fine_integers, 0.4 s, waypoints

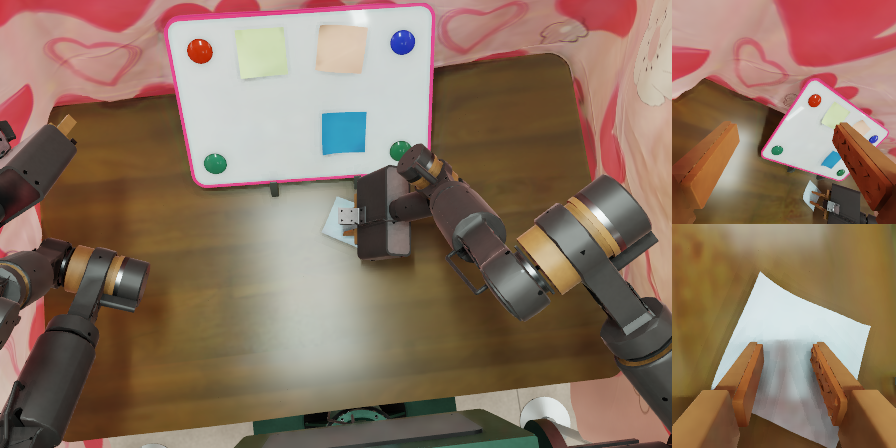R 392 -21 17, 6 50 -87, 99 -11 1, 26. L 480 346 372, 73 -19 -65, 21 -84 49, 53. Camera 199 24 1132, 17 -2 -98, -11 -99 0
39176,-2125,1712,-20448,-18327,-5575,2633,48030,34600,37176,24867,5633,10388,5274

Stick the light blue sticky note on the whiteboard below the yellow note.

37873,-2965,1691,-20144,-18619,-5504,2600,48031,34591,37175,24870,5630,10384,5198
